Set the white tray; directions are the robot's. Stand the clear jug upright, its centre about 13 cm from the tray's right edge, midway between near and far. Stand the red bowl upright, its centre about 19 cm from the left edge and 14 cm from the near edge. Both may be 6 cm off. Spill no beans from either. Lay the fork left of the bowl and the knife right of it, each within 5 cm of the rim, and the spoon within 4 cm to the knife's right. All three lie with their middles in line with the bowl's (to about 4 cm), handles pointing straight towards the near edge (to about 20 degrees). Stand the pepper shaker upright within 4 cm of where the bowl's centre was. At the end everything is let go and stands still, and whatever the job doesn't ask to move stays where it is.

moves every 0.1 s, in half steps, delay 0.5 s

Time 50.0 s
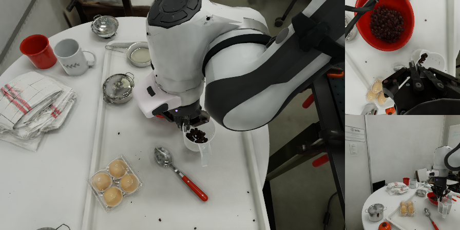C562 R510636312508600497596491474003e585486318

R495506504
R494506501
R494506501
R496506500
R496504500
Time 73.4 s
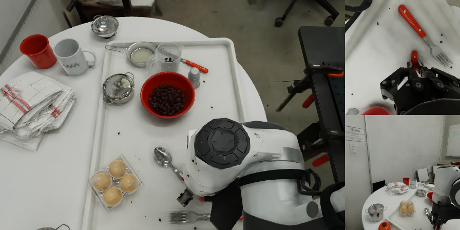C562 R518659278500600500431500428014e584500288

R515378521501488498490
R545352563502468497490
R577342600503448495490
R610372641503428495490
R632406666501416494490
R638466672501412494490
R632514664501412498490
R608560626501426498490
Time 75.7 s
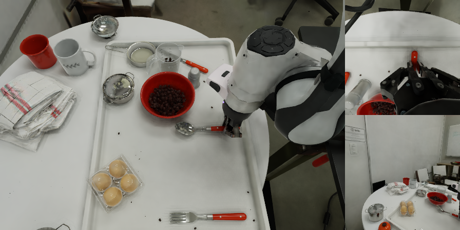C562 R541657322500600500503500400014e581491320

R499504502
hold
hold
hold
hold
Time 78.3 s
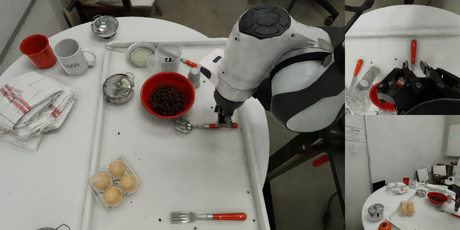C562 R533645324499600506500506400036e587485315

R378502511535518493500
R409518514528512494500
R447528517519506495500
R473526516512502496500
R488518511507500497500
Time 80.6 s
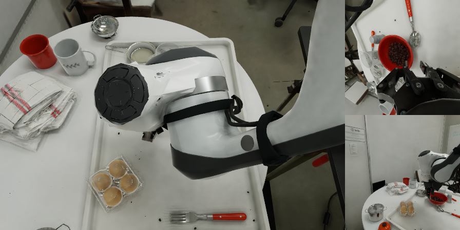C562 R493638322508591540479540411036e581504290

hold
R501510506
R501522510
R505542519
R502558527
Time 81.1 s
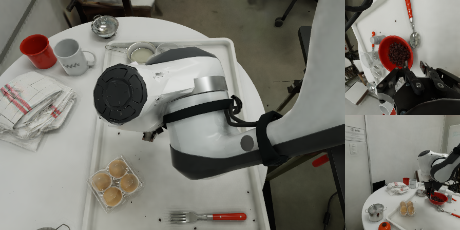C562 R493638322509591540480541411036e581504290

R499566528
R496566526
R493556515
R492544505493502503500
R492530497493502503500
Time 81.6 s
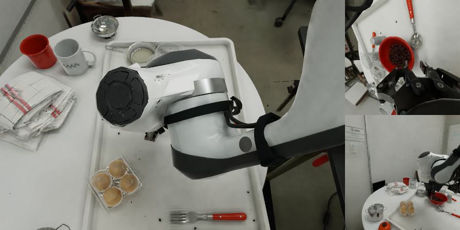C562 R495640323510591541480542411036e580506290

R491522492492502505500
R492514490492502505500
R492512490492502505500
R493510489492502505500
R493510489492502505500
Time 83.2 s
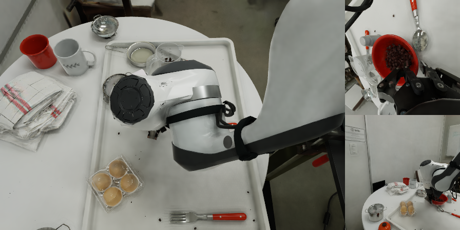C562 R495652328509591540479541411028e576513292

R502498501500500500494
R502490501
R503482499
R503470499
R503460499
R504450500
R508444503
R515444507
R518444509
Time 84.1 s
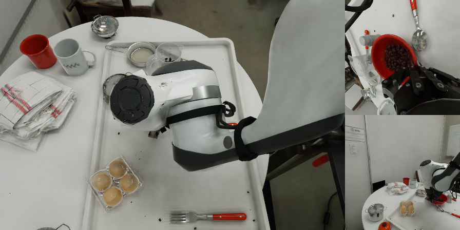C562 R494651328509591540480541411005e576512292

R521456508503500495495
R521466508506500494495
R521476508506500494494
R521480508506500494495
R518482509505500496495
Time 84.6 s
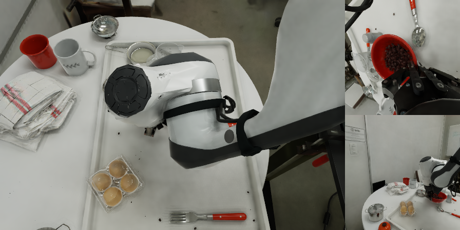C562 R492645327507592538479539410005e577509292

R517482511505500496495
R514482508
R510484506
R505490503
R502496501
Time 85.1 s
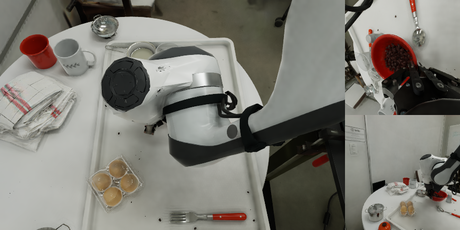C562 R493644327508592538479538410005e578507292

hold
hold
R497504501
R497504501
R497504501
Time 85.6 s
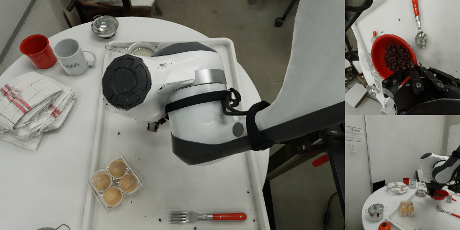C562 R495641328510591539480540411005e579505292

R497504501
R497504501
R497504501
R497504501
R497504501
R496504500
R496504500
R496504500
R497504501
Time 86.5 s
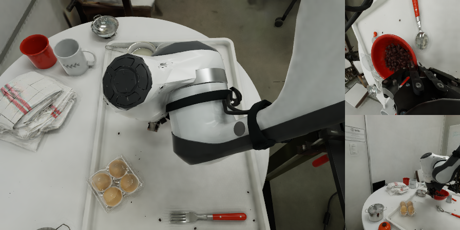C562 R495641328510591539480541411005e580505292

R496504500
R500490488
R504476479502502501495
R517448447500508500495
R531422420500514500495
R545420394500518500495
R558430380498522499495
R567466377499524497495
R572500380499524497495
R571526382498524496495
R570540379495526497495
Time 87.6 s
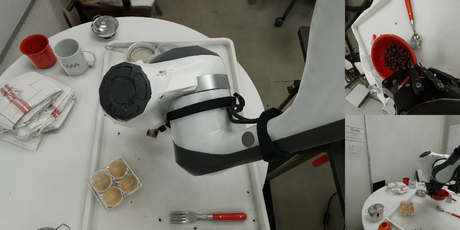C562 R496636319511591540475541412005e582503289

R568546380495528497495
R560548380497528498495
R551544391498524496495
R542540399498522496495
R527544425498516496495
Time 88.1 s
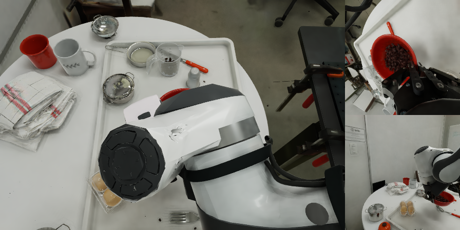C562 R506634296515591539463542417005e589500281

R518550448498514496495
R511546471498510496495
R505540484496508495495
R503530488495506497495
R501524487495504497495
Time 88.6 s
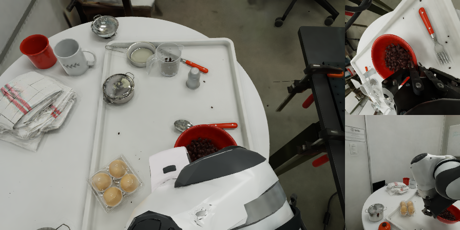C562 R515642278519591537454541422005e591503275

R501518484495504497495
R501518484494504499495
R501516484492504497495
R502516485492504497495
R501512487492504497495
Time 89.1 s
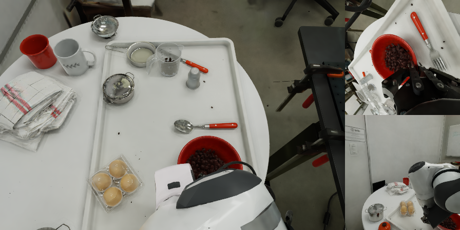C562 R517649275521590537451543424005e590509273

R501510487494504499495
R501510484494504499495
R501508484494504499495
R502508485494504499495
R502506489494502499495
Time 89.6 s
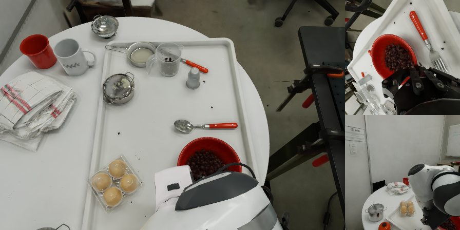C562 R517651275521590537452543424005e589510273

R501504494
hold
hold
hold
hold
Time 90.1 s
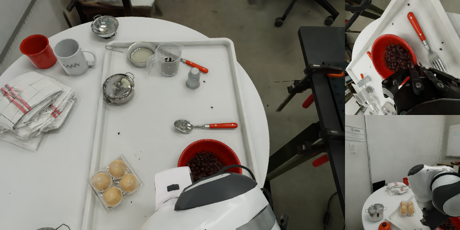C562 R517651274522591536450542424005e589511273

hold
hold
R500500500500500500525
R500500500500500500525
R500502500500500500523
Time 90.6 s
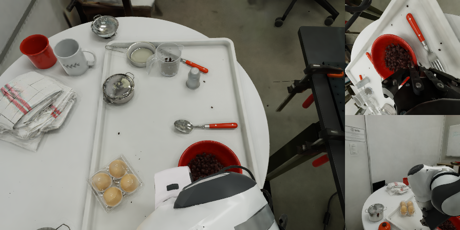C562 R517652273522591534450541423005e589511273

R500500500500500500514
R496484495
R493466489
R483428478500500500538
R480390471501502498538
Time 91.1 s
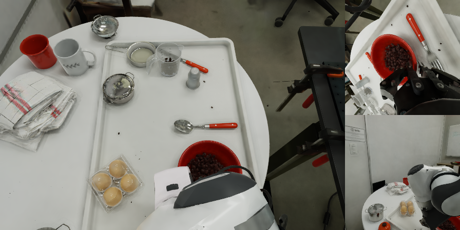C562 R517652273522591534451541423021e589511273

R486378503498502499534
R489378540496502502525
R506410607494500506516
R525440661491500506507
R538466697488500509500
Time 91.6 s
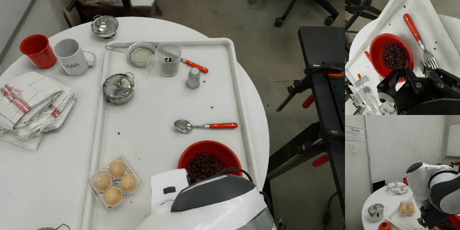C562 R514647269521592533450539422043e589509274

R546478710485498509500
R550478708482498510500
R552476697479498511500
R551472687478498512500
R549472679477498511500
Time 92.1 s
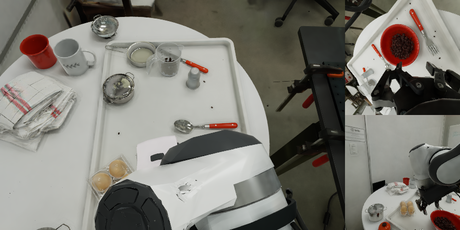C562 R509634284517595526448531421068e590497282

R546474672475500513500
R541476669475500513500
R535478656478498512500
R531478644478498512500
R522490601482498510500
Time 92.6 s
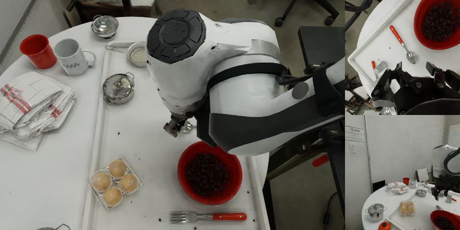C562 R512634322510598518446520418068e589488299

R518504565488498509500
R511514523492498505500
R505520496
R502522485
R502522485
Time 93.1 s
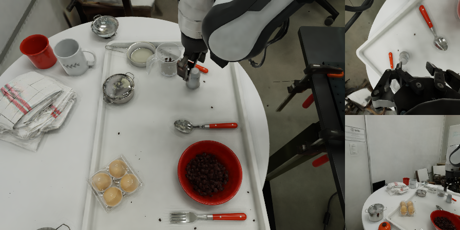C562 R517632359502600503445504417068e588483321

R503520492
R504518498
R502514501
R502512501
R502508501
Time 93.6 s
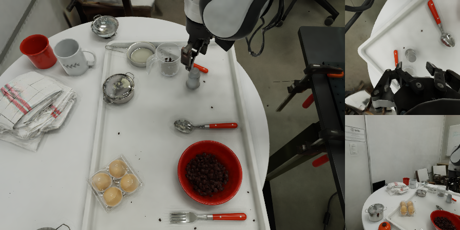C562 R518634363500600500445500416068e587483328

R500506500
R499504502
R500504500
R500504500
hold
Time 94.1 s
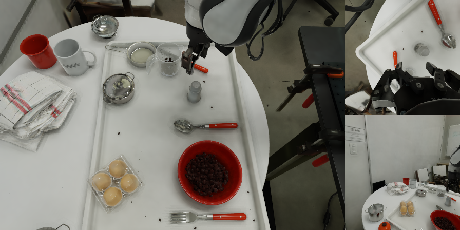C562 R519636362500600500445500416068e586485328

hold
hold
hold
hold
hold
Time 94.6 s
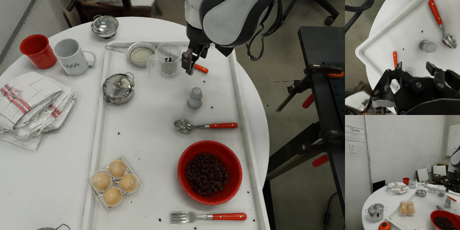C562 R519637362500600500446500416068e586485327

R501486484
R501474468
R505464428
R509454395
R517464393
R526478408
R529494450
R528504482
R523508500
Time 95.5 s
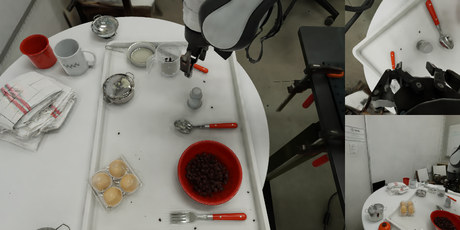C562 R517636358500600500447500415068e586484326

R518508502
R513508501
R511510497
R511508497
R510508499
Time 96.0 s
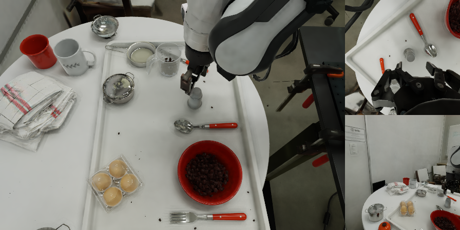C562 R518635344500600499447499415068e588482320

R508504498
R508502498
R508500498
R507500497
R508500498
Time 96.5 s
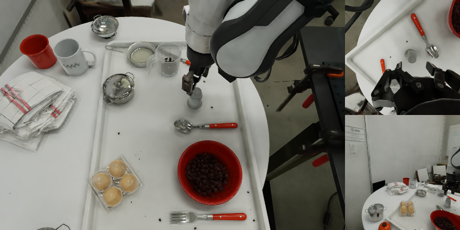C562 R519636345500600500447500415068e588483320

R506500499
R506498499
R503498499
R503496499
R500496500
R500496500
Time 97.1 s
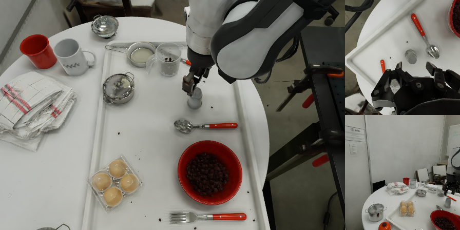C562 R519637344500600500446500416068e587483320

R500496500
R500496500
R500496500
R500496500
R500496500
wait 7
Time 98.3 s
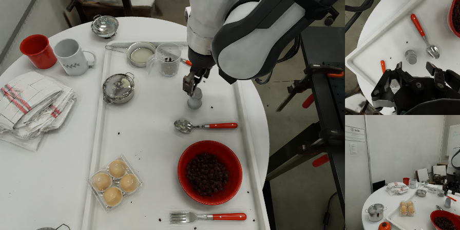C562 R519637344500600500445500416068e588483320

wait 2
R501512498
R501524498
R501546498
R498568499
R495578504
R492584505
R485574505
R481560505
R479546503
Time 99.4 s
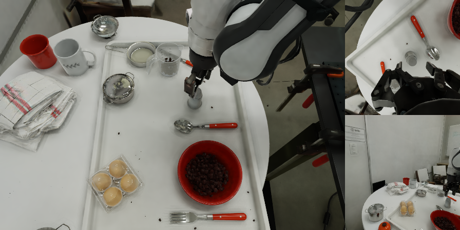C562 R520638344501600499446500416068e587484321

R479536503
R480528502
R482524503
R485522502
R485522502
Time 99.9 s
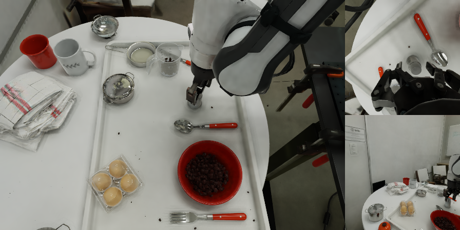C562 R522648344502600500446501416068e582489322

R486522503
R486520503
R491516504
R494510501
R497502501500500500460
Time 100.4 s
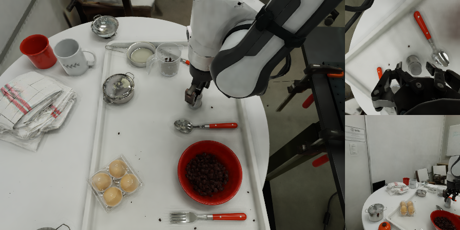C562 R521649344501600500446501416068e581491322

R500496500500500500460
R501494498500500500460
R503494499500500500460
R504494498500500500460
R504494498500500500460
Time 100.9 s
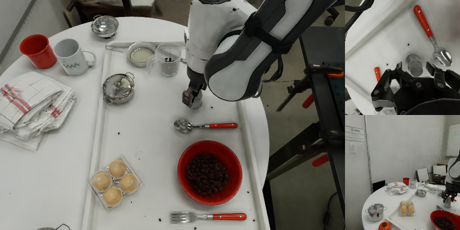C562 R520653344501600500446500416064e579494322

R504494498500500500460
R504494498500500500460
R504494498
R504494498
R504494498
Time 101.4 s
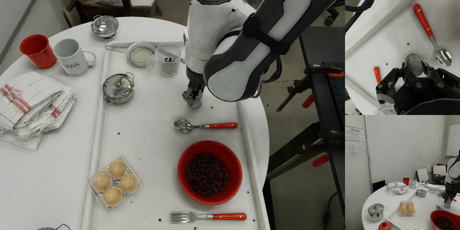C562 R519652344500600500446500416040e579494322

R506496499
R506496499
R506498499
hold
hold
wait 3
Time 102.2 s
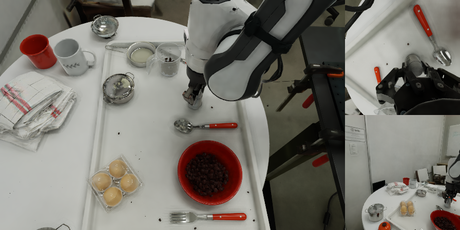C562 R520652344500600500446500416040e579493322

R497486501
R499472502
R487444502
R477418502
R447424502
R419438502
R402482503
R397522507501502494490
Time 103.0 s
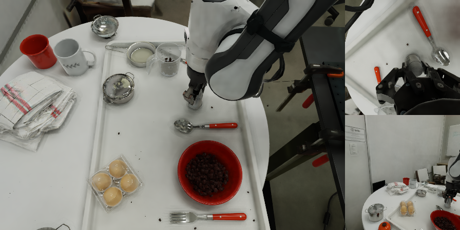C562 R519649344499600500446500416040e581492322

R419558513504502493490
R440584517504502493490
R464584520505502491490
R478572517504502493490
R482554514
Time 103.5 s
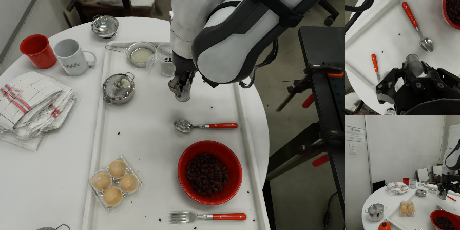C562 R506637342497600498446497416040e583489320

R484540511
R484530511
R485528509
R486528508
R487528506
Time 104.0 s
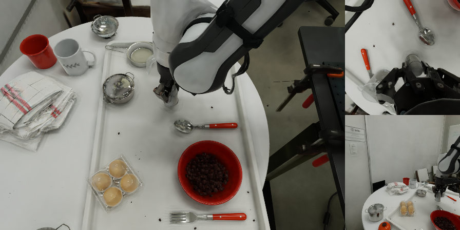C562 R501646342499600499446499416040e577497319

R489526507
R488524509
R488522509
R488522509
R488520509
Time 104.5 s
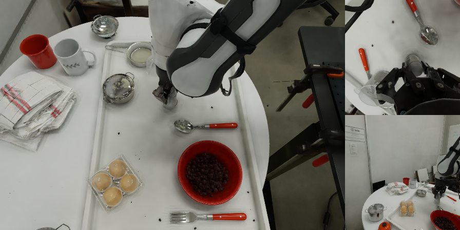C562 R500649343500600500446499416040e576499319

R490520508
R494514506
R496508502
hold
R501496498
